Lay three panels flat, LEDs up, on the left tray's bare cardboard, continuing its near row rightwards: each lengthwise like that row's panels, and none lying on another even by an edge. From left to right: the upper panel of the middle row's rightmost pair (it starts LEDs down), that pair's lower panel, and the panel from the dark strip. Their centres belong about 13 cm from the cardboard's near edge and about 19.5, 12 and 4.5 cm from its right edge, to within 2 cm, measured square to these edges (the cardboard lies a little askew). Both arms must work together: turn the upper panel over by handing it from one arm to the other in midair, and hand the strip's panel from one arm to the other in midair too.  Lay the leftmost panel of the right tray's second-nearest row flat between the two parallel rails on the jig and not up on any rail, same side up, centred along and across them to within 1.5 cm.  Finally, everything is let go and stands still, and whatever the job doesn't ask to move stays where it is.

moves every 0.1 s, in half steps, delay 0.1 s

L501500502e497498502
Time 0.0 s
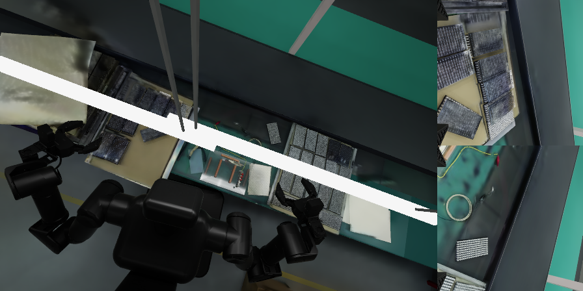C577 R602725262488558580598497517108e565740171 L391731314551558563578498438108e372733208

L505498509498502501500e488492507
L509496518498506504500e474482518
L515498526498510504500e463474524
L523500533497512505500e456466532
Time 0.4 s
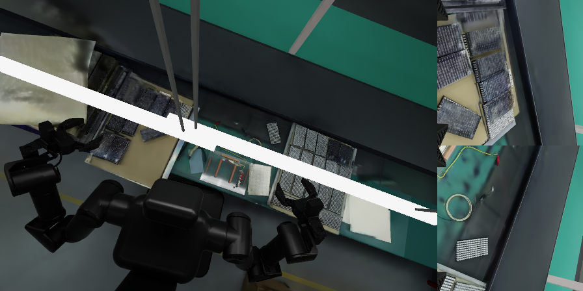C577 R602725262488558580598497517108e565740171 L393730318553560560576499435108e368730211

L530500538493512508500e448456543
L536504540492514509500e444448554
L543508542490516510500e444440562
L552516541487518513500e447432572
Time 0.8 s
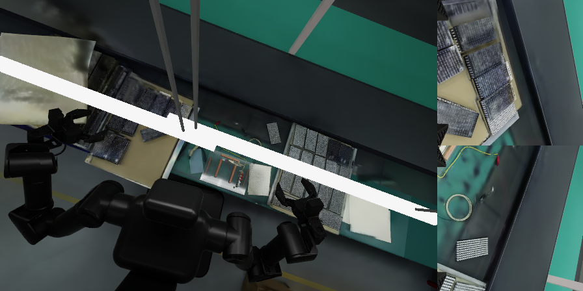C577 R602725262488558580598497517108e565740171 L401730326555565552569500428108e358720222

L557522537487518515500e452424581
L561530533485518517500e462420588
L564540526481518518500e472416598
L566548519480516520500e485416604
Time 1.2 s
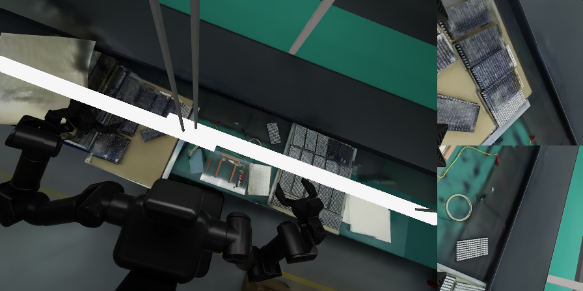C577 R602725262488558580598497517108e565740171 L414735334553576537559499419108e350704239

L564554511480516523500e497416606
L561558500480516526500e512418610
L555562495479514529500e525422610
L550564489481514530500e538428607
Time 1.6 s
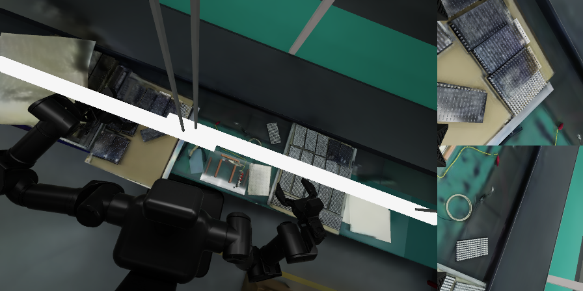C577 R602725262488558580598497517108e565740171 L428747335541589521550497413108e351688261

L543562484482514529500e548438600
L537562479485514530500e556444591
L527556479488512530500e560450583
L523550477489512529500e564460575
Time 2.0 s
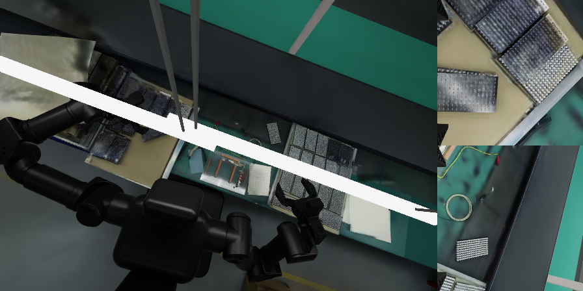C577 R602725262488558580598497517108e565740171 L437760330520598507541498409108e363675282

L517548476491510527500e563468565
L513540477493510523500e560474554
L508534481493508521500e555480544
L505526483495506517500e544486534
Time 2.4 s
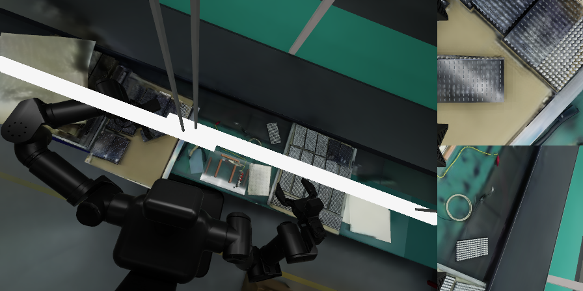C577 R602725262488558580598497517108e565740171 L440766326506600501535499406108e373669292

L501518489497504512500e533492523
L499512493499502508500e520496512
L499506498e508500507
hold
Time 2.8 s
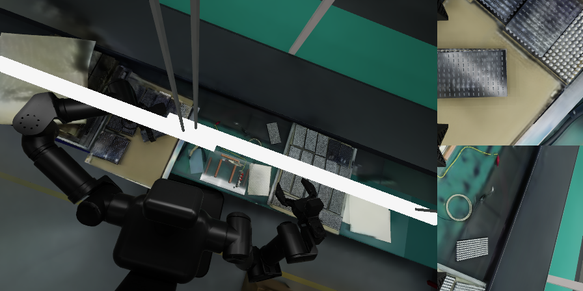C577 R602725262488558580598497517108e565740171 L440769324500600500533500406108e378668296

hold
hold
hold
L503512500500498500485
L506524498500494500485
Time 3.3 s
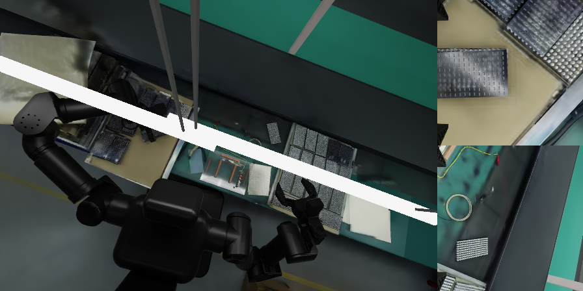C577 R602725262488558580598497517108e565740171 L440770325500600500534500406106e379668296

L503518495500496500487
L499518496498498501489
L502524499500498500494
L499520498
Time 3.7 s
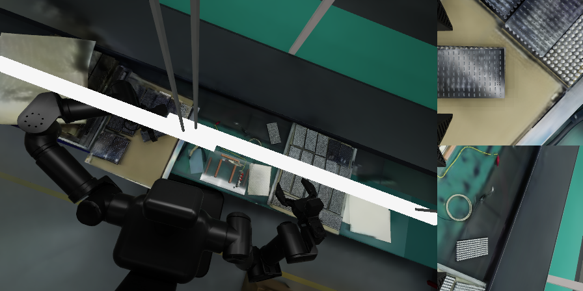C577 R602725262488558580598497517108e565740171 L441774324500600501536501407090e380670297

L499520496e507494502
L502526499e508496504
L498518497
L497520500
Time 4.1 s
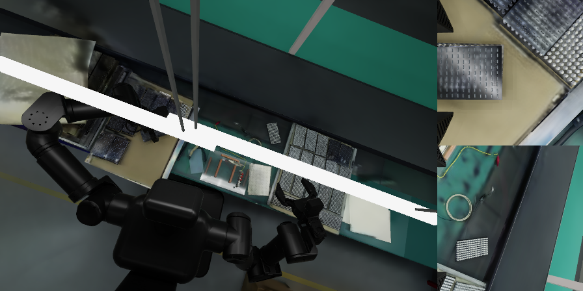C577 R602725262488558580598497517108e565740171 L441778324500600500537500407089e381670298

L500526500
L498520497
L499512498
L500512500
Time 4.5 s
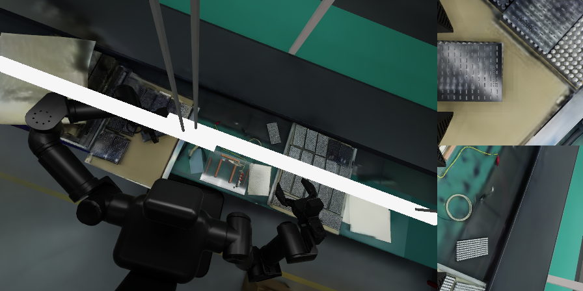C577 R602725262488558580598497517108e565740171 L441782324500600500537500407089e381672299

L499512498
L499510498
L500504500500500500463
L500502500500500500463
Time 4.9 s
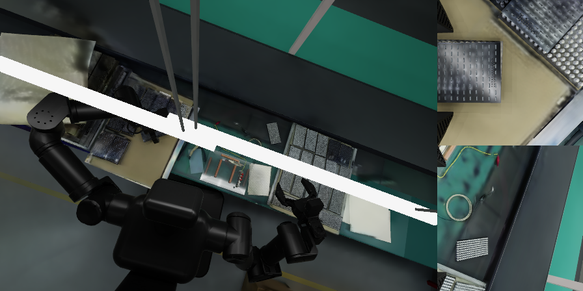C577 R602725262488558580598497517108e565740171 L441783324500600500537500407082e381672299

L500502500500500500471
L500502500500500500486
L500500500500500500485
L500500500500500500485
L500488500
L500476500
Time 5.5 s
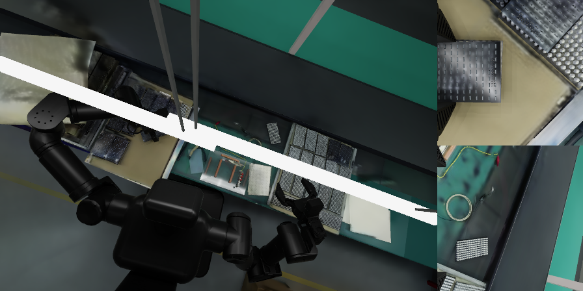C577 R602725262488558580598497517108e565740171 L441783324500600500537500407068e381672299

L501480502
L503478500
L500474497
L503480500
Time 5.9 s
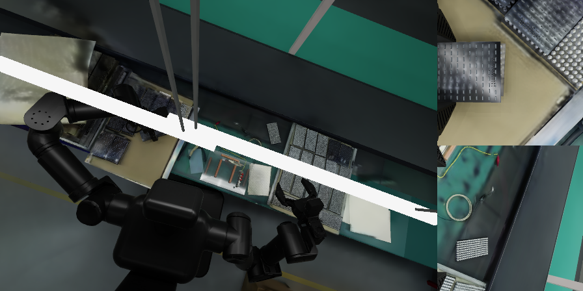C577 R602725262488558580598497517108e565740171 L441778324500600500537500407068e381670298

L503482500500486500490
L502480499499474498490
L501478507502470499490
L499478506500470500490
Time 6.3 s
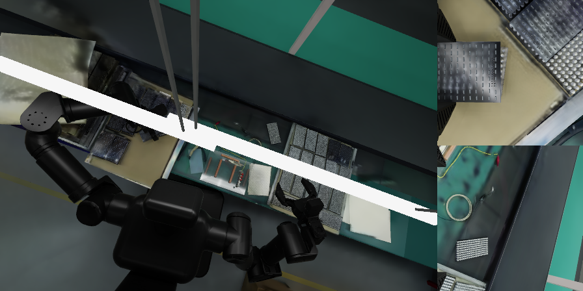C577 R602725262488558580598497517108e565740171 L441774323500600500553500415068e379669297

L498478504500472500490
L498478504502470499490
L497488502500482500490
L497496502
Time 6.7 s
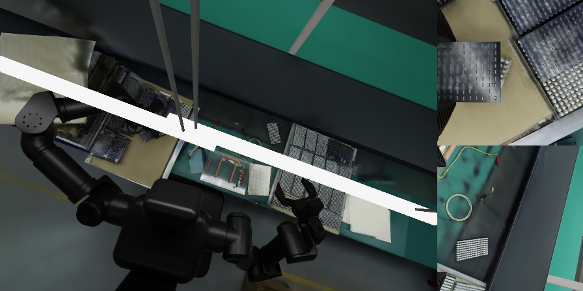C577 R602725262488558580598497517108e565740171 L441771324500600500565500424068e378668296

hold
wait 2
R501500504e501500502
R502502516501496494500e508498504
R504502535500492487500e515498509
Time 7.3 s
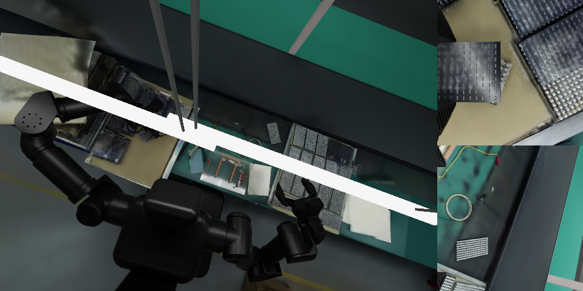C577 R602725263488558580598495518108e566739171 L441771324500600500565500424068e378667295

R501502553499490483500e525494513
R497500571501486479500e532492518
R491500586502482473500e536490520
R482498600505480471500e540488525
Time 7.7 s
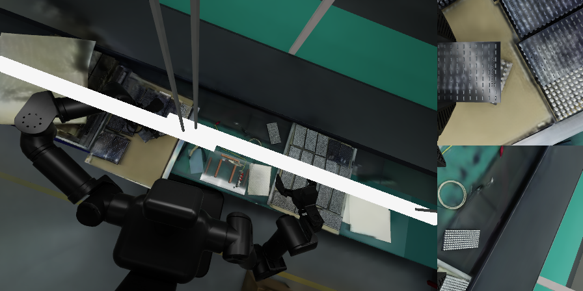C577 R603725277491559580594479526108e571738174 L441771324500600500565500424068e378667295

R468496611508476468500e542486528
R451494619511474469500e543484530
R434494623514472469500e547480531
R412494622517470469500e547476531
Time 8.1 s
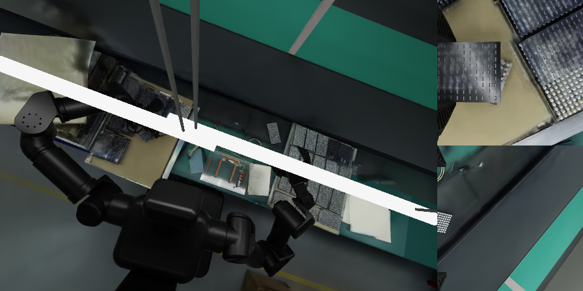C577 R595722301492554584581454537108e579735180 L441771324500600500565500424068e378667295

R392496615519468472500e545474531
R373500604520466477500e543472532
R363506587522468483500e542470531
R355512568523468487500e538468526
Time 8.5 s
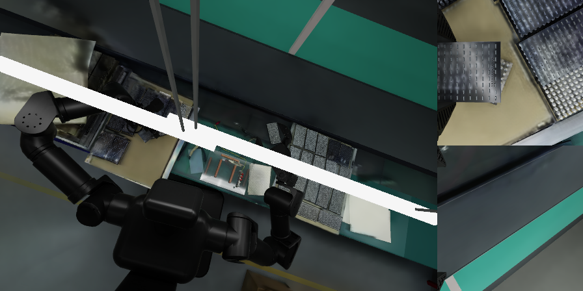C577 R568720325480539590560432542108e589729186 L441771324500600500565500424068e378667295

R351522546521468491500e537468524
R356528524519470498500e533466523
R364534505515474503500e532466521
R379538491512478506500e528466519
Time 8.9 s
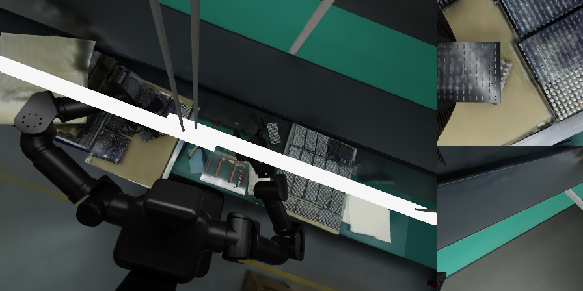C577 R543723330466526590552425541108e595723190 L441771324500600500565500424068e378667295

R393538477509480508500e525466516
R411538468507482509500e523466513
R429538464506486511500e520470510
R446536464501490512500e516472508
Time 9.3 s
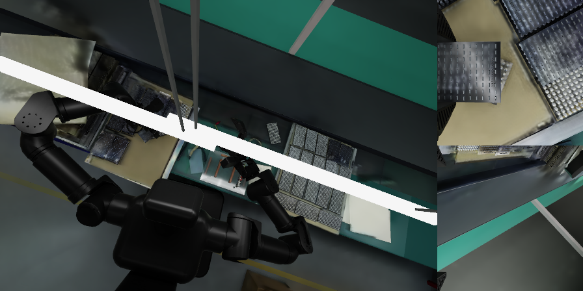C577 R524728324453516587553426542108e600717193 L441771324500600500565500424068e378667295

R460532465500494510500e515476506
R472524471499496508500e511480504
R483520478499496506500e508486504
R490512487e504492502
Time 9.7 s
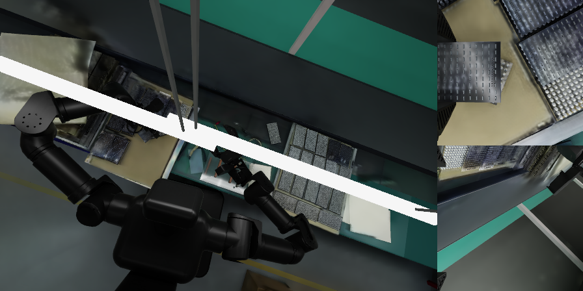C577 R518733318449512585556429543108e602713194 L441771324500600500565500424068e378667295

R496508495e501496502
hold
hold
hold
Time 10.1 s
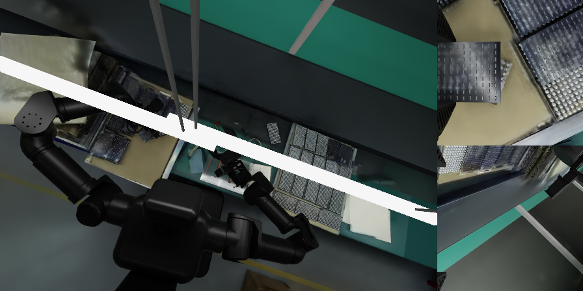C577 R518734318449512585556429543108e602712194 L441771324500600500565500424068e378668296

hold
L508500501502500499490e500502500
L528500501502498493490e502506503
L555500502505498486490e505512506
L581498503505496481490e507518509
L604494500504492476490e510524513
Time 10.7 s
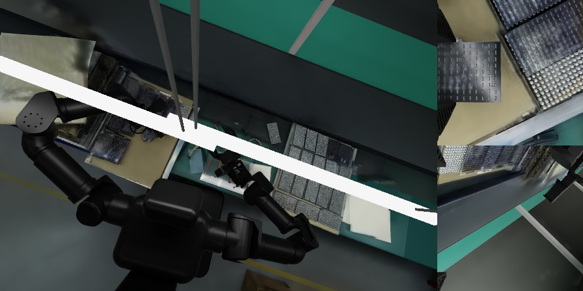C577 R518734318449512585556429543108e602712194 L451771325509600503567496426068e379670297

L623486498503490472490e511530514
L634478496504486466490e511536514
L639466496502482463490e510540513
L638456494498478461490e511544511
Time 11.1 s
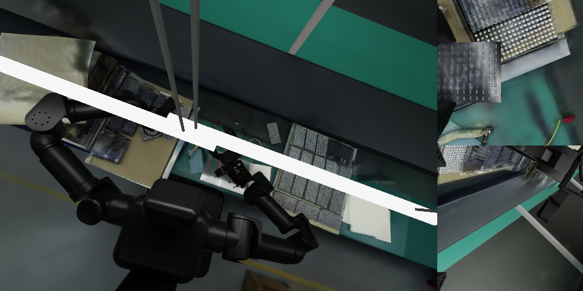C577 R518734318449512585556429543108e602712194 L478766325531595507572481433068e381676299

L632446500496472460490e511548511
L622440503492468461490e511552507
L606436506488464461490e511554507
L588434512484460464490e510556503
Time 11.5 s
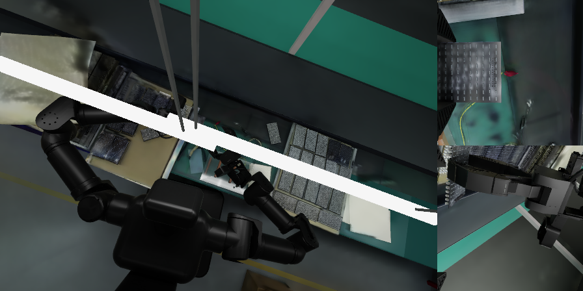C577 R518734318449512585556429543108e602712194 L504753327555583514577457453068e383686301

L568436518481460466490e507556499
L548442523477458470490e508556497
L528452526475456474490e505554493
L513462526473458478490e503552490
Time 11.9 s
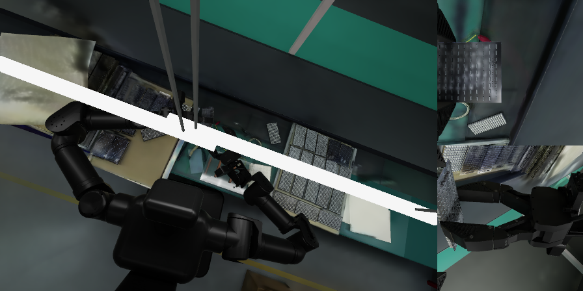C577 R518734318449512585556429543108e602712194 L514741333566572521575435487068e384697300

L498474524471460479490e501550489
L488482524471462482490e499546486
L479494519472464487490e499542486
L475498517474468490490e499538486
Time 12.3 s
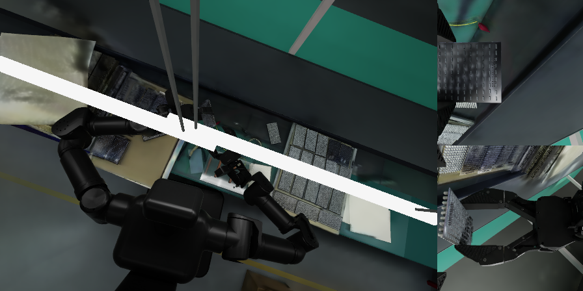C577 R518734318449512585556429543108e602712194 L511737338568569526564428525068e384706298

L476504511477474493490e499532486
L479506509481480495490e499524488
L484506502486486495490e498518491
L488504501492492496490e498510494
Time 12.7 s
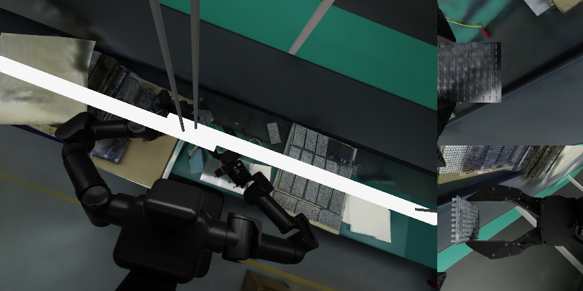C577 R518734318449512585556429543108e602712194 L507738340567570526557429541068e384711296

L496502498e498504497
hold
hold
hold
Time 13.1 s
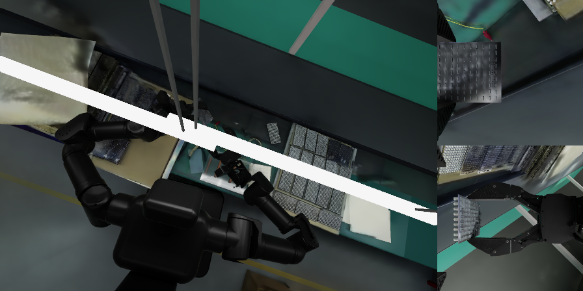C577 R518734318449512585556429543108e602713194 L507739340567570526557430543068e384712295

hold
R496502508498502501491 L503498495
R493502513498502501491 L507498487
R490498516500500500492 L511498481
R495498509 L507502487
R496500511500502500491 L505502491e510518497
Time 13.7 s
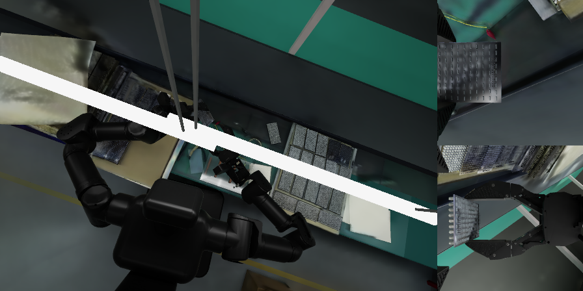C577 R516734320450513586556430544098e600716195 L508738338567569526556429543068e385713296

R494504512500502500492 L504500489e513520497
R491502512500500500493 L508500484
R494502512 L507498487
R497500510 L505500491
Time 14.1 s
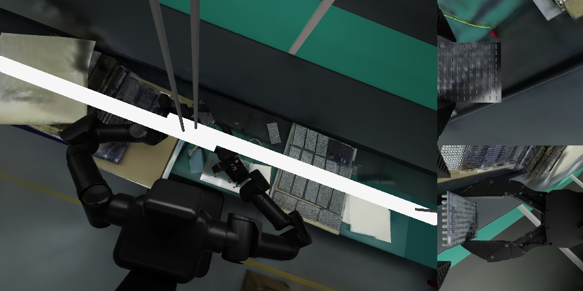C577 R515734322450513586556429543090e599719196 L509738336567569526556429543068e387715295

R496502508500502500491 L505502491
R496504508497502500491 L504500492
R495502507498500501493 L505500491
R495496507 L504500492
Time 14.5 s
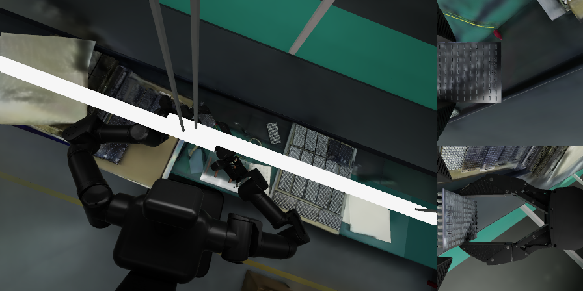C577 R514735324451514586556430543082e598722198 L510738334567569526556430543068e388715296

R495502507 L504500492
R498502507 L504500492
R498502507499502498500 L503500495
R498502507 L503500495
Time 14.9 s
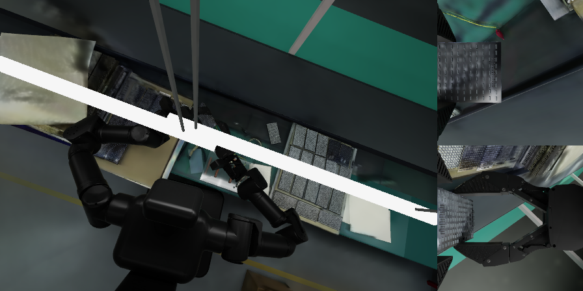C577 R514735325452515586556429543081e597723198 L511738333567569526556430543068e388716296

R494498502 L502500496
R498500501500500500470 L502500496
R500500500500500500470
R497500500500500500477
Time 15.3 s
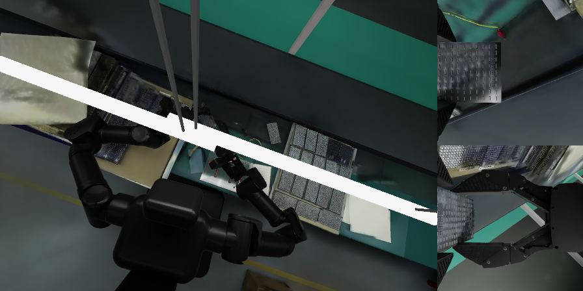C577 R514735326452515586556429543067e596723199 L511737333567569526556430543068e389716296

R500500500500500500485
R500500500500500500485
R500500500500500500485
L500502497500500500540
L499502498500500500540
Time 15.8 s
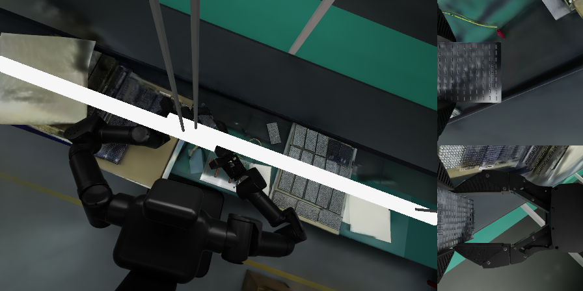C577 R513735326452515586556429543068e596724199 L511737332567569526556430543072e389716296

L500502500498500501535
L498502501498500501518
L500500503500500500506
hold
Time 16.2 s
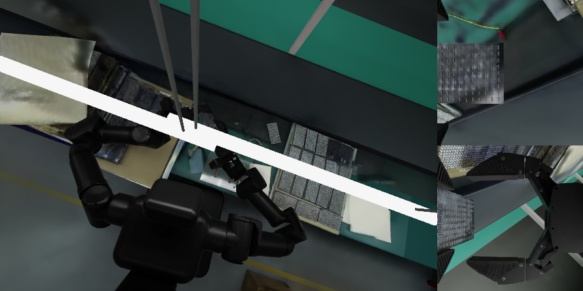C577 R513735326452515586556429543068e596724199 L512738332567570525557430543108e389716296

hold
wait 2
R500500500476506541490
R500500500454514581490
R501494502448518596490
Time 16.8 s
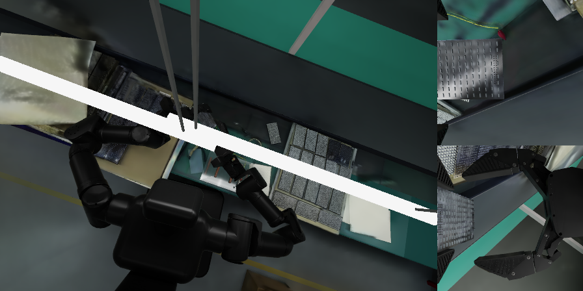C577 R513736325451515586579467551068e591729196 L511738332567570526557430543108e389716296

R503494500448518596490
R507494502447518595490
R505496503447518595490
R505494503450518595490
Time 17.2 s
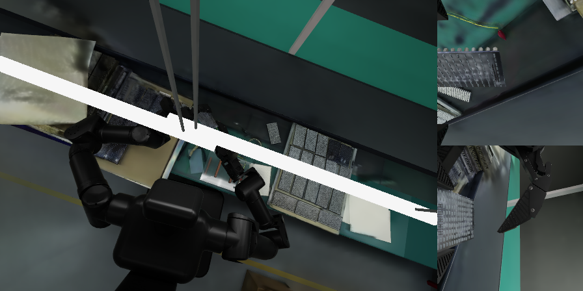C577 R513735325451515586583537541068e580739192 L511738332567570526557430543108e389716296

R507498502448518596490
R507500502447518595490
R505500503447518595490
R505500503447518595490
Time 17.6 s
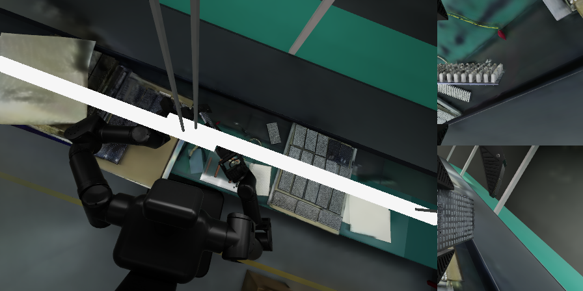C577 R513735325451515586538592506068e564747189 L511738332567570526557430543108e389716296

R504500502446516596490
R501500502447516598490
R501498502448518596490
R499494498467512564490e475504497
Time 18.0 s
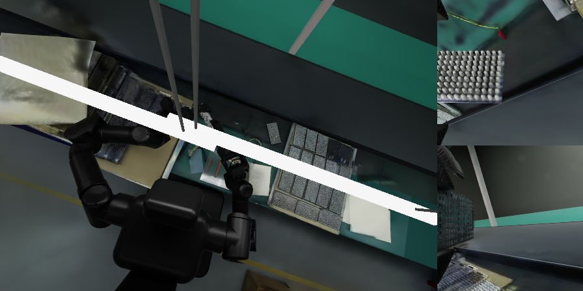C577 R514736326452515586463586465068e550752189 L511738332567570526557430543108e389716296

R497488500483506534490e523496500
R495494497488502520490
R493490498492500516490
R494490499494500512490e527496505
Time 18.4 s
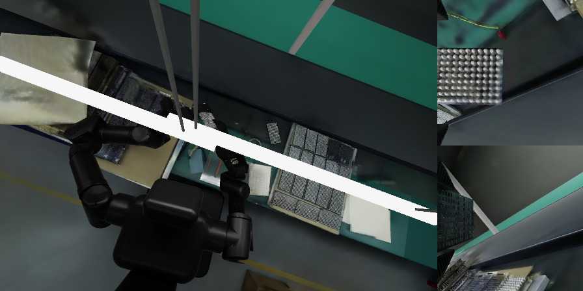C577 R514735325452515586450576459068e549752189 L511738332567570526557430543108e389716296

R498490501496502511490e539492505
R496490498496500508490
R496492498496500508490
R497492500
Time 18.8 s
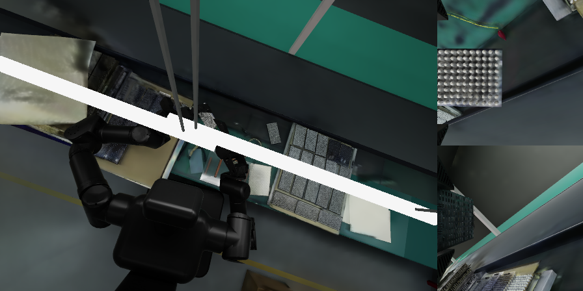C577 R514734325452515586444571457068e552752189 L511738332567570526557430543108e389716296

R497494500e514496502
R497496500e517496502
R496496498
R497496500
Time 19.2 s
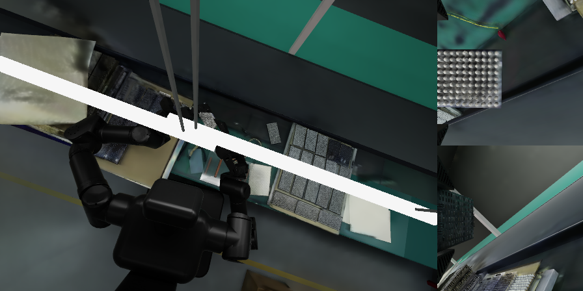C577 R514734325452515586444570457068e553752189 L511738332567570526557430543108e389716296

R497496500
hold
hold
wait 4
L501494502500500500476
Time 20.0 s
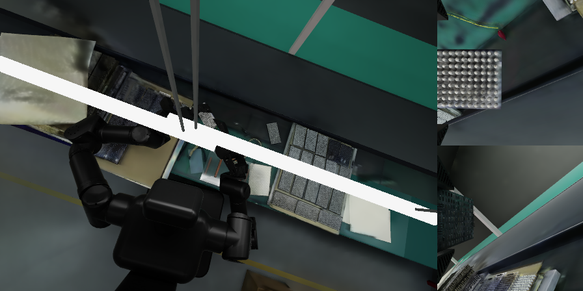C577 R513733325452515586444571457068e553752189 L511738332567570526557430543108e389716296

L505490503502500499476
L507488505503502500480
Re521494501 L504494502501502502460
Re521494501 L501498502500500500466
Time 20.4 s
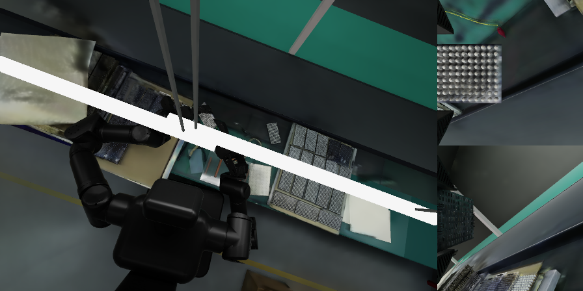C577 R514733326452514586444570457068e554751190 L512736333567570526557430542073e390715297

L502500499500500500474
L502500499500500500486
L502500499500500500486
L502500499500500500486
R500500500500500500540
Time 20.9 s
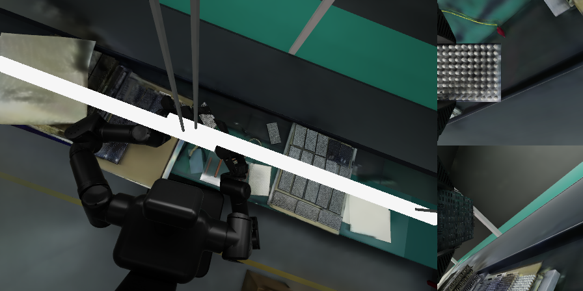C577 R514733325452515586444571457068e556751190 L512736333567570526557430542068e390715297

R500500500500500500540
R500502500500500500534
R501502502500500500516
R501502502500500500505
